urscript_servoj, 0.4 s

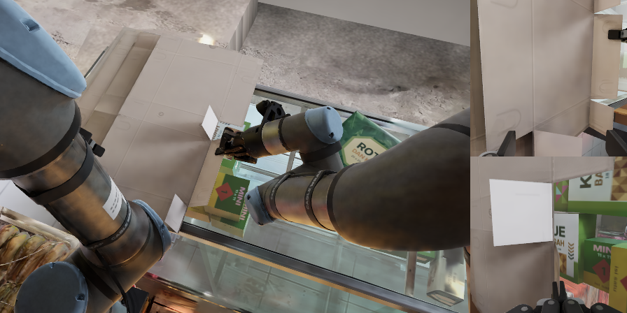R joints -43 -129 -113 10 123 55, 447 192 36, -4 75 -66, 4 -66 -75, 2. L joints -24 -94 -123 -95 71 70, 302 446 99, 5 -71 -71, 4 -71 71, 87. Camera 5 -2 811, 49 17 -86, 32 -95 0
servoj([-0.7447, -2.2460, -1.9772, 0.1774, 2.1424, 0.9631]) # right
rq_move(250) # right
servoj([-0.4127, -1.6328, -2.1440, -1.6585, 1.2407, 1.2196]) # left
rq_move(2) # left

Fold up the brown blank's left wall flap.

rq_move(255) # right
servoj([-0.4643, -1.7179, -2.0729, -1.6296, 1.2068, 1.1778]) # left
rq_move(1) # left
